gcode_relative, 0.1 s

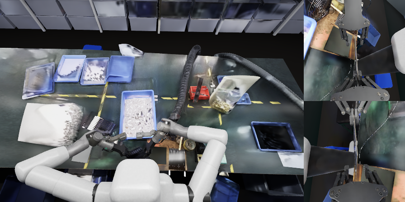R 220 11 172, -53 48 -70, 84 16 -52, 39. L 215 119 197, -22 -78 -59, -83 -16 53, 2. Camera 79 -34 1234, 47 0 -88, 2 -100 0

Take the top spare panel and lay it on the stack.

T1 G91 G1 X0.3 Y-0.4 Z0.2 A0.0 B0.0 C0.0 S40.2
T2 G91 G1 X0.0 Y0.0 Z0.0 A0.0 B0.0 C0.0 S0.0
